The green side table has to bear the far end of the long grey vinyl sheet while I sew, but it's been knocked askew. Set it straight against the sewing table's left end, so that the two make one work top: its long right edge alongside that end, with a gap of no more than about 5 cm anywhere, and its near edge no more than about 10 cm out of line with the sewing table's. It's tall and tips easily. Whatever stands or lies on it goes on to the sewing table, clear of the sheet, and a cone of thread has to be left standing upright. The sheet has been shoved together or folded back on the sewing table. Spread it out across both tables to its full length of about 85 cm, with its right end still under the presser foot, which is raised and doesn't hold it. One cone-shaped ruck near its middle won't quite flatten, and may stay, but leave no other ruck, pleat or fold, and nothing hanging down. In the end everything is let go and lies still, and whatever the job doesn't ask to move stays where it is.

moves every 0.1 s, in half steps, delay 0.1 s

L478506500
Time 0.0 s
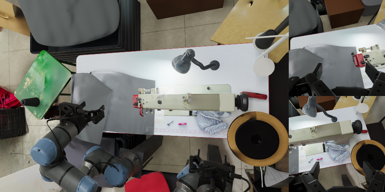C573 R504703201505589546599503484087 L382699244507587548599500485088

L457512498496500502500
L418522500494500501500
L396530501489500501500
L369534501491500500500
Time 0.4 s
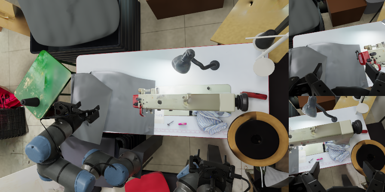C573 R504703201505589546599503484087 L372702244507589546599500485088

L365536500490500503500
L360536500490500503500
L360536500489500501500
L360538500489500501500
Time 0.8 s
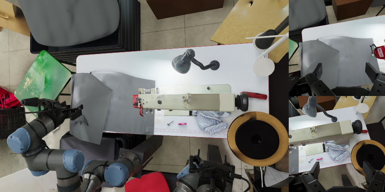C573 R504703201505589546599503484087 L344709244506592539599500485088

L360536500490500503500
L360536500490502503500
L360536499489502501500
L360538499489500501500
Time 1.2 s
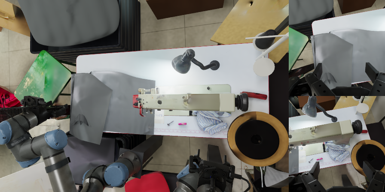C573 R504703201505589546599503484087 L318716243505594532599500484088

L360538500489500501500
L360538500490500503500
L360538499489500501500
L361540498487500502500
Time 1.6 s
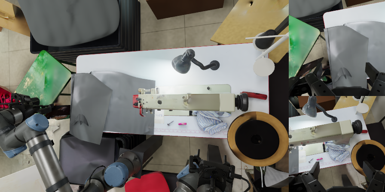C573 R504703201505589546599503484087 L292723243504596526599500484088

L360542499487500502500
L361544498487500502500
L361544498487500502500
L361546498487500502500
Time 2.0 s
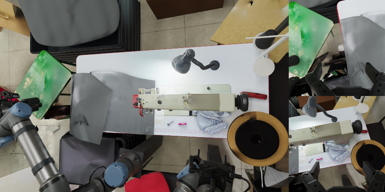C573 R504703201505589546599503484087 L266731243503598518599500484088

L362548499487500502500
L364552499489500501500
L364554499490502503500
L366560498492502502500
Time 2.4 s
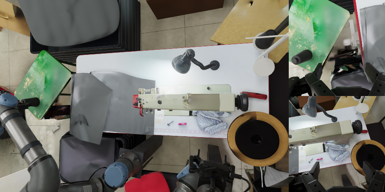C573 R504703201505589546599503484087 L244738243502599512599500484088

L368564497490500503500
L370570498489500501500
L372572497489500501500
L382568499489500501500
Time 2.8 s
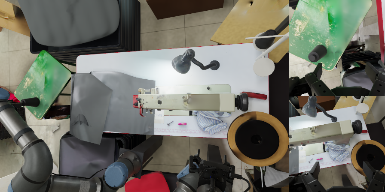C573 R504703201505589546599503484087 L217751243501600505599500483088

L392564496489500501500
L420550499492500502500
L441538497
L473518500
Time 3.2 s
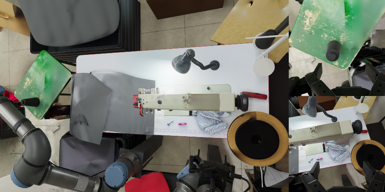C573 R504703201505589546599503484087 L202760242500600500599500483088

L488510499
hold
hold
hold
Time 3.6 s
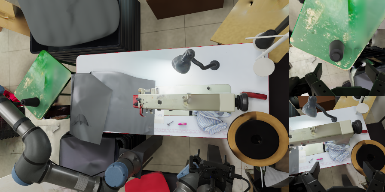C573 R504703201505589546599503484087 L199761242500600500599500484088

hold
L492520502
L486538502
L479568503
L478580504
L486586502499500498494
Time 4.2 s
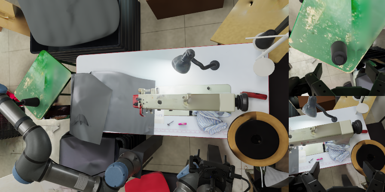C573 R504703201505589546599503484087 L196771243500600500599500483088

L494578501499500498494
L499558498499500498494
L499542498
L499530498
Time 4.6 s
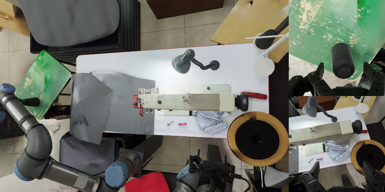C573 R504703201505589546599503484087 L195783243500600500599500483081

L500530500
L500520500500500500479
L500510500500500500479
L500502500500500500460
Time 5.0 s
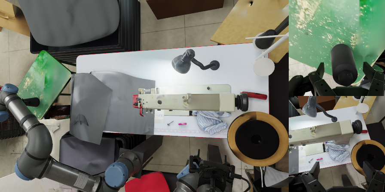C573 R504703201505589546599503484087 L195786243500600500599500483063

L500498500500500500460
L500498500500500500460
L500498500500500500460
L500480500500500500460
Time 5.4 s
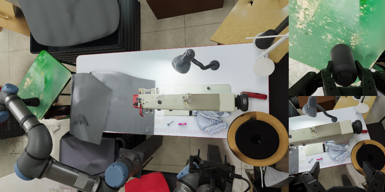C573 R504703201505589546599503484087 L195786243500600500599500483050

L500464500500500500460
L500440500
L500426500
L498432501
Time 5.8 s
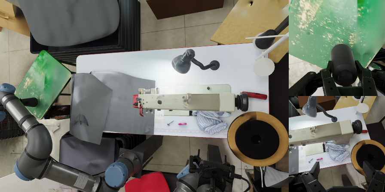C573 R504703201505589546599503484087 L195778243501600500599499483050

L498446501
L498470501
L500486500
L500494500
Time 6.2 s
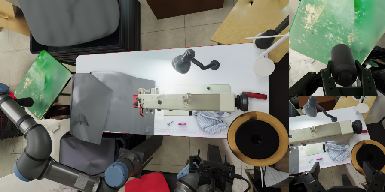C573 R504703201505589546599503484087 L195772243501600500599499483050

L500494500
L500496500
hold
hold
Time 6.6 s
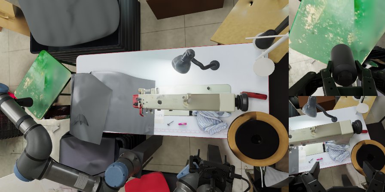C573 R504703201505589546599503484087 L195772243500600500599500483050

hold
L521492512500498500490
L542486522500496500490
L580474546500492500490
L599468559500490500490
L620462571500488500490
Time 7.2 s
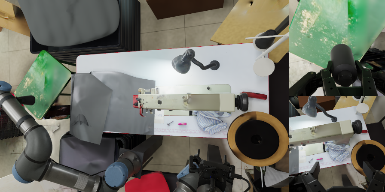C573 R504703201505589546599503484087 L208768250501600500599499488050

L623460572500488500490
L628462574500486500490
L628464572501486502490
L631470570501488502490
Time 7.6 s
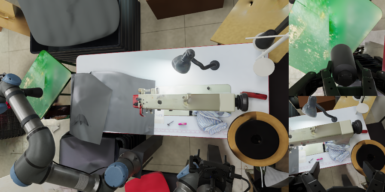C573 R504703201505589546599503484087 L228762262501600500600499495050

L631472570500488500490
L634478571500488500490
L636484570500486500490
L637490568500488500490
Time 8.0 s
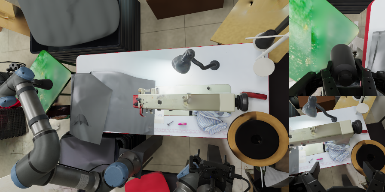C573 R504703201505589546599503484087 L252757275500600500600500503050

L636494566500486500490
L638498565500486500490
L639502564500486500490
L639506564500488500490
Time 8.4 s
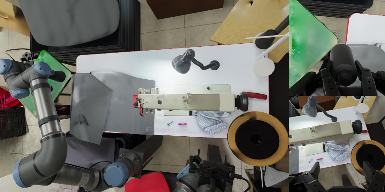C573 R504703201505589546599503484087 L281756288500600500599500513050

L639510562500488500490
L639512562500486500490
L639512562500486500490
L639514562500486500490
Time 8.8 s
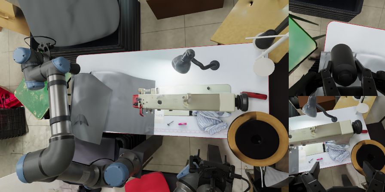C573 R504703201505589546599503484087 L307758300500600500598500522050

L639516560500486500490
L639530553500486500490
L638544547498488501490
L621566535498488501490
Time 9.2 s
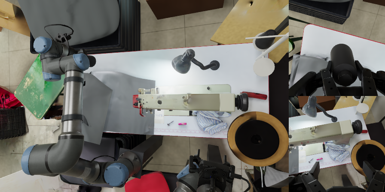C573 R504703201505589546599503484087 L333762310500600500595500530050

L606578527498488501490
L569584514500492500490
L542584509
L514568502
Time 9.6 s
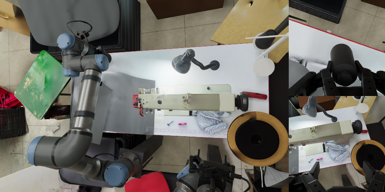C573 R504703201505589546599503484087 L347774314500600500594500535050

L507552501
L502536499
L500534500
L500522500
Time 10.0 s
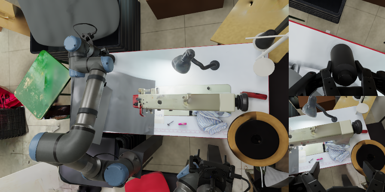C573 R504703201505589546599503484087 L348782314500600501594500535050

L500514500
L501506497497500499528
L501504497497500499528
L499504498498500501528
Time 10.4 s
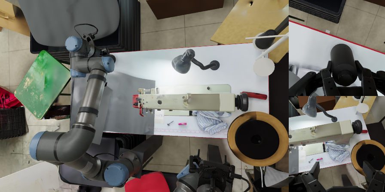C573 R504703201505589546599503484087 L348784314500600500594500535053

L500504500500500500521
L500504500500500500507
L502504499
hold
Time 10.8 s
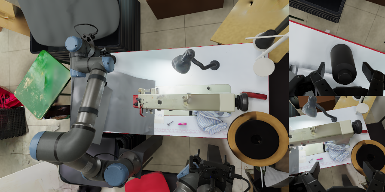C573 R504703201505589546599503484087 L348784314500600500594500535078

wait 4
L500476500
L500452500
L497406499
L494378496
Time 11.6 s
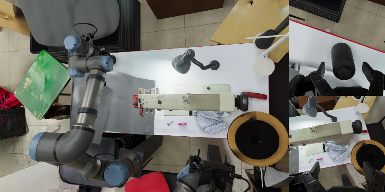C573 R504703201505589546599503484087 L348779313500600499594500535078

L458388467506494495500
L424418439512490488500
L394460413516484483500
L391480411518484482500
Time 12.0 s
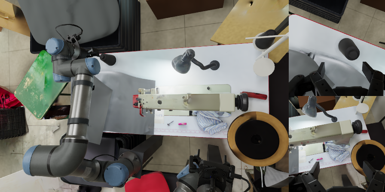C573 R504703201505589546599503484087 L337761304506600505591492540078

L386496406516484483500
L386496406516484483500
L386496406517484485500
L384496407519484484500
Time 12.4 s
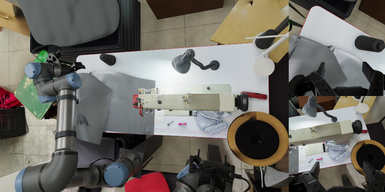C573 R504703201505589546599503484087 L318762289515598515586480547078

L384498407518484482500
L384498407518484482500
L384502407518484482500
L385504409518484482495
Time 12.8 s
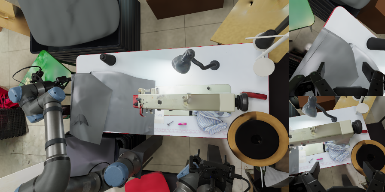C573 R504703201505589546599503484087 L297762271523593528578465552078

L383512409518484482494
L382514412518482482494
L381520413518482482500
L380522416517482481500
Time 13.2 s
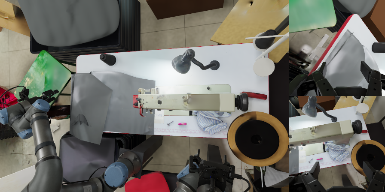C573 R504703201505589546599503484087 L272765252530585543565449556072

L381530417516484483500
L380532420516484483500
L379540423515486484500
L380544425515486484500
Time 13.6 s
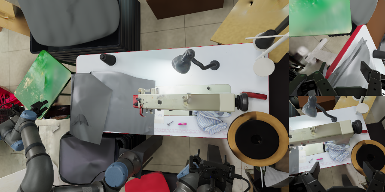C573 R504703201505589546599503484087 L250771237535577554553436556072

L380552429515486484500
L380556431516484483500
L380562435516484483495
L383564436516484483495
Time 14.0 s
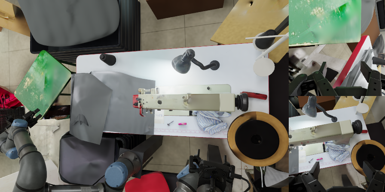C573 R504703201505589546599503484087 L231780226536568563542427554072

L382566439516484483494
L381566437516484483500
L379570447516484483500
L378572454518482482500
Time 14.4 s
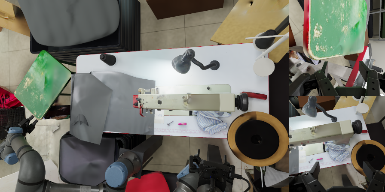C573 R504703201505589546599503484087 L206794213536556575526417549065

L390572493512488488500
L400568523505496496500
L430552543
L451538537
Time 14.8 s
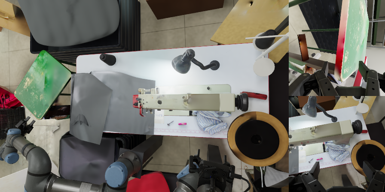C573 R504703201505589546599503484087 L187806215535550579520414546065

L481518520
L491506509
hold
L498496501
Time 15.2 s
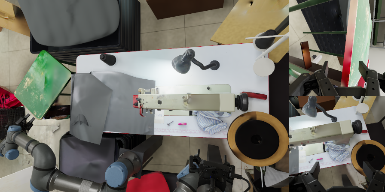C573 R504703201505589546599503484087 L184809218535550579520414546065

hold
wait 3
L506498517500502500500
L514500533500506500500
L521500548500510500494
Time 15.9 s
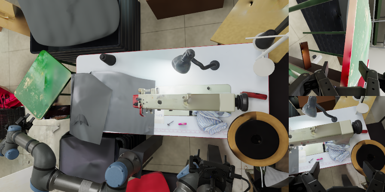C573 R504703201505589546599503484087 L186809220536550579520413546065

L522500550500512500494
L522506545500512500489
L520506541500510500495
L511504523500506500487
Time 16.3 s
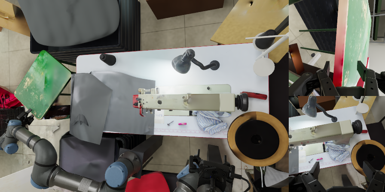C573 R504703201505589546599503484087 L189808229541550576524413544054

L507504510499502498492
L502504499499500498485
L502498504500500500492
L501496502500500500486
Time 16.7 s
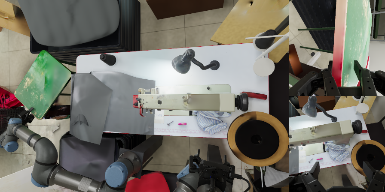C573 R504703201505589546599503484087 L190809230542550575524414544043

L499494503503500501493
L499492503502500499484
L497492504501500502484
L505494496500496500474
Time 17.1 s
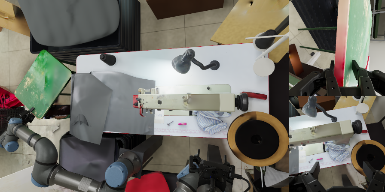C573 R504703201505589546599503484087 L190809230543550575524413544039

L513494485501494502474
L519492480500492500464
L519492480501492502464
L517492481500492500461
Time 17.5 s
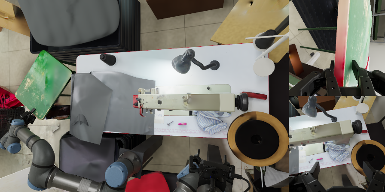C573 R504703201505589546599503484087 L193810227540550577522413545039

L517490481500492500490
L517490481500490500490
L519490480501490502490
L517490481501490502490
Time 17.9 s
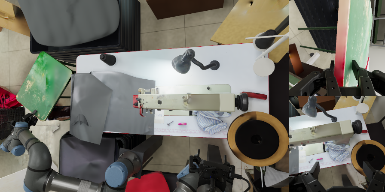C573 R504703201505589546599503484087 L198810224535550579519413546039

L517490481501492502490
L518490482501492502490
L518490482501492502490
L519490484501490502490
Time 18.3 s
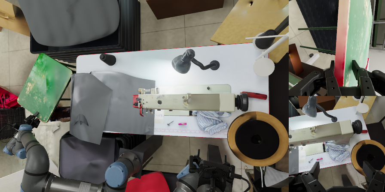C573 R504703201505589546599503484087 L202810221531550581517413547039

L519490484501490502490
L520490482500490500490
L518490482501492502490
L518490482501492502490
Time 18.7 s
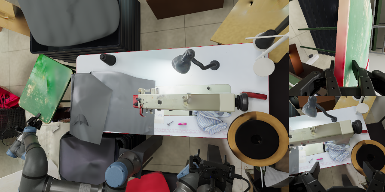C573 R504703201505589546599503484087 L206810218527550582514413548039

L519490484501492502490
L520490486500490500490
L520490486501490502490
L519492484501490502490
